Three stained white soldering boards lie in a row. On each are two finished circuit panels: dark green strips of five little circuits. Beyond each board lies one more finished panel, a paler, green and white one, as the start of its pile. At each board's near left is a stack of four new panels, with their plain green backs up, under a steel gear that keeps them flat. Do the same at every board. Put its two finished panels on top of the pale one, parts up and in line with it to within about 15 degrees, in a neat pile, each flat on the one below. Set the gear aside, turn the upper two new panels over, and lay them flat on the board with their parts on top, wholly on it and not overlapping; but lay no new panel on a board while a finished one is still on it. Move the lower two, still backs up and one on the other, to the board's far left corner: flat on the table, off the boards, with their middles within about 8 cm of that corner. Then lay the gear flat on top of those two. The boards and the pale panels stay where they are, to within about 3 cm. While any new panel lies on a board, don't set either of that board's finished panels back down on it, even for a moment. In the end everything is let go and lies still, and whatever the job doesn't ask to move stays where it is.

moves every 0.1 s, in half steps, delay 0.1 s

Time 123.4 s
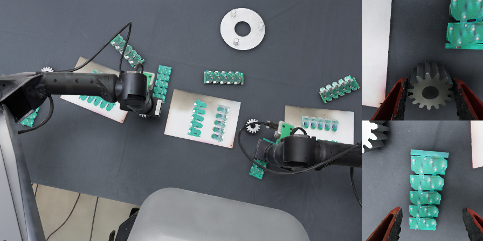C582 R560721255500600501594501465054 L473727291500600500598500480042

R498506498
hold
hold
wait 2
R501506504500508498500 L500484502
R500514508500514498500 L500468502
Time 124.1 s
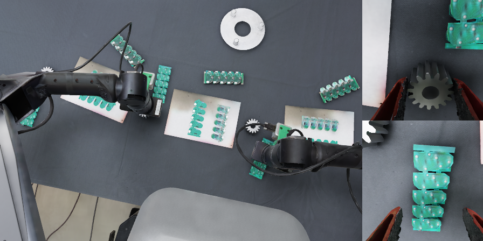C582 R559722255500600500593500462054 L473727291500600500598500480042

R497526505500508500500 L512456520
R498536500 L528444543
R497530497 L550456579
R497518497 L567472602
R496506501 L566484590
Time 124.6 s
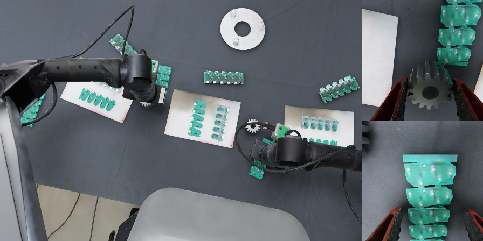C582 R560728255501600500591499458054 L476721301499600499598501481042

L559486567
R496502501500500500471 L538500535
R496502501500500500471 L522512518
R498502498500500500484 L511510504
R502502498500500500490 L505504503
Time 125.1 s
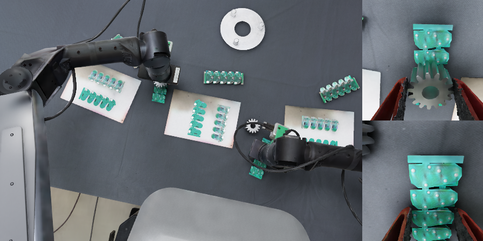C582 R559729256500600501591500458036 L485724312500600500598500481042

R502500498500500500490 L507494503
R500500498500502500490 L507492505
L507492503
L507492503
L507492503
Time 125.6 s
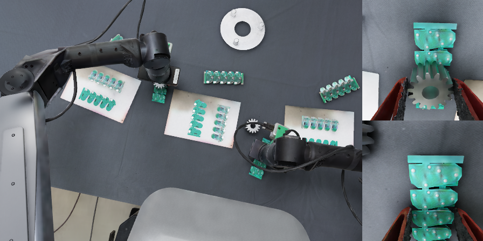C582 R559729256500600501591500458036 L484725312499600499598501481042

L507492503
L505492503
L500494502
L498496502
hold
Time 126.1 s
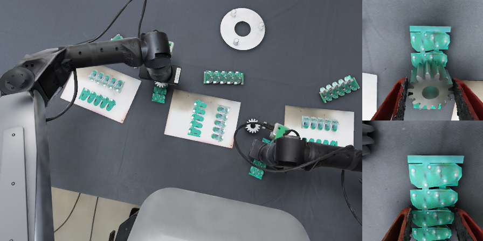C582 R559729256500600501591500458036 L485724313500600500598500480042

hold
R500484500 L498500500500500500514
R500468500 L498500500500500500514
R506446519500494500490 L498496498500500502510
R512430545502490500490 L499496496
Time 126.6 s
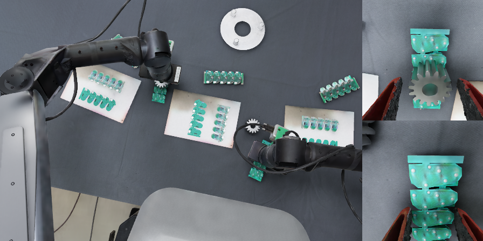C582 R558726254500600499591500458036 L485723313500600501598500480054

R522450585504484499490 L492474493
R528476615504478499490 L484454493
R535488634504478499490 L451460490
R528488641504476501490 L410480491500500500500
R526492630504478499490 L371498480498500500500
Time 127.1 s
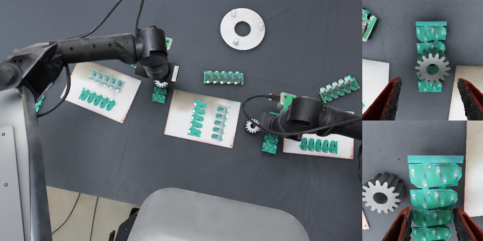C582 R566719277500600499597499476036 L482716312501600502597500477055

R520494614502482500490 L351504474498500500500
R508510576500488502490 L340508471498500502500
R502524547502494502490 L340510471498500502500
R498536519 L342508470
R496544509 L342506470498498502500
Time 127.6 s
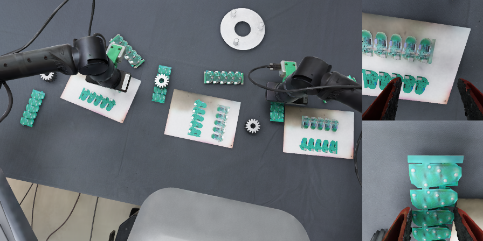C582 R570723296500600500599500488036 L450715306501600501596500473055

R497528507 L342506468498500502500
R497512507 L343506466
R498500509 L343506464496496501500
R498496509 L343506462496498501500
R498496511 L351508464
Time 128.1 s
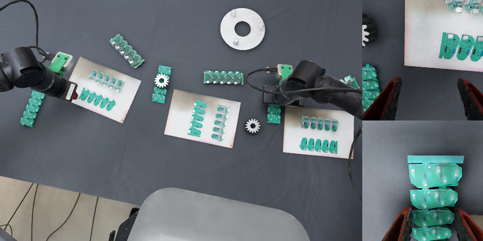C582 R570728296500600499599499489036 L415715301501600502595500468055

R498496511 L362508466498496502500
R498496511 L400522472
R498496511 L434536477497494503500
R498496509 L468540482
R498496509 L492538490
